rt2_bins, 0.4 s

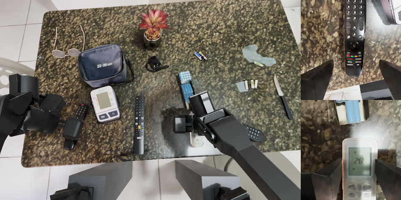R 267 -162 38, 24 0 -97, 0 -100 0, 38. L 242 308 103, -2 0 -100, -22 -98 1, 65. Camera 178 -3 655, 28 2 -96, 0 -100 -2

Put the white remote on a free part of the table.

0 128 128 120 128 128 128 176 128 128 128 128 128 128 60
